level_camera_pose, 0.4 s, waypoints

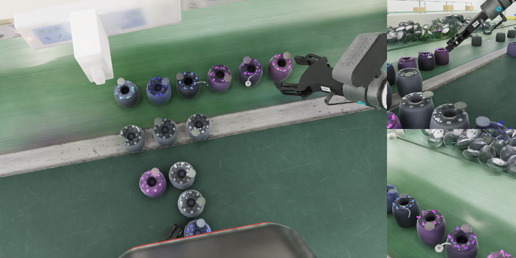R 200 721 336, -58 67 47, 63 0 77, 64. L 4 754 14, 56 37 74, 80 0 -60, 52. Camera 783, 0 96 29, 100 0 0
R550680334442567547563500577064 L501688254556537574580500440052

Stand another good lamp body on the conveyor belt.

R548676325440567545560500580066 L495678249554538575581500442042
